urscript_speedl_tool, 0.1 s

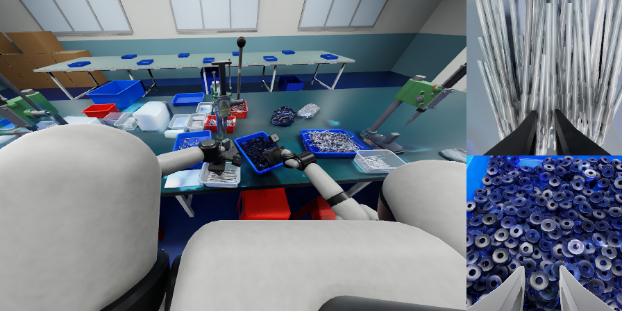R 179 523 519, -43 57 70, 85 0 53, 26. L -75 522 387, 1 100 0, -7 0 -100, 13. Base. Camera 574, -1 72 69, 100 1 0

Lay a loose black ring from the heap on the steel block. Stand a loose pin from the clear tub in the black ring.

speedl(in_tool([0.002, -0.006, 0.003, 0.00, 0.00, 0.00]), a=5) # right
rq_move(181) # right
speedl(in_tool([-0.002, -0.009, 0.020, 0.03, 0.01, 0.01]), a=5) # left
rq_move(215) # left
set_base([0.002, 0.001, -0.01])
